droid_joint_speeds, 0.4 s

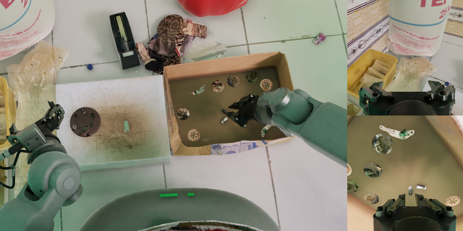R joints -16 50 -63 69 -133 18 12, 454 -139 36, 24 39 -89, -84 53 0, 21. L joints 82 -57 -16 -116 -60 13 -64, 385 369 230, 60 43 -67, 59 -81 0, 96. Camera 114 15 1253, 26 1 -97, 2 -100 0

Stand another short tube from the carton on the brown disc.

[-0.03, 0.09, -0.01, -0.13, -0.01, -0.04, -0.01, 0.78, 0.00, 0.00, 0.00, 0.00, 0.00, 0.00, 0.00, 0.00]
